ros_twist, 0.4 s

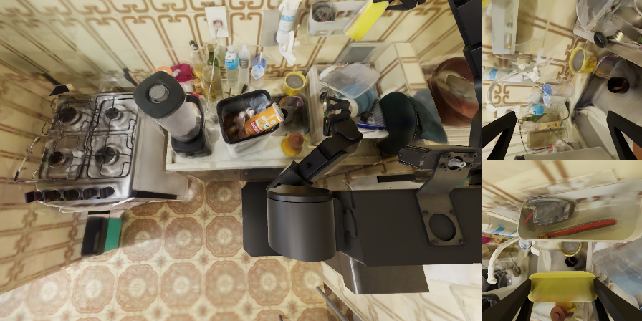R 622 -133 471, 48 36 -80, 8 -92 -37, 56. L 374 -38 276, 93 8 -37, -33 -31 -89, 97. Camera 43 313 822, 24 -1 -97, -2 -100 0

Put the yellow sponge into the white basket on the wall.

right_twist: {linear: {x: 0.082, y: -0.020, z: 0.078}, angular: {x: -0.34, y: -0.25, z: -0.12}}
right_gripper: {position: 0.045}
left_twist: {linear: {x: -0.001, y: 0.003, z: -0.002}, angular: {x: 0.00, y: 0.01, z: 0.02}}
left_gripper: {position: 0.099}
